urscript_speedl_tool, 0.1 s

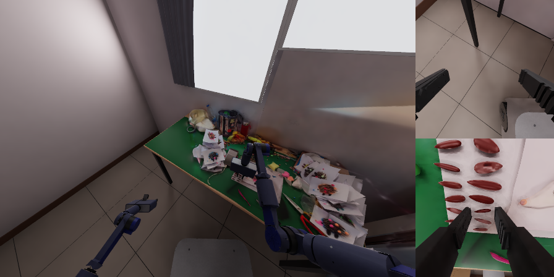R 201 727 391, 0 100 0, 91 0 -42, 27. L -430 884 297, 1 83 56, 100 0 -1, 82. Base. Camera 746, -2 69 72, 100 2 0

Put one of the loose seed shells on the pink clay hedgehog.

speedl(in_tool([0.003, -0.002, 0.007, 0.00, 0.00, 0.00]), a=5) # right
rq_move(169) # right
speedl(in_tool([0.000, 0.000, 0.000, 0.00, 0.00, 0.00]), a=5) # left
rq_move(0) # left
set_base([0.000, 0.000, 0.00])
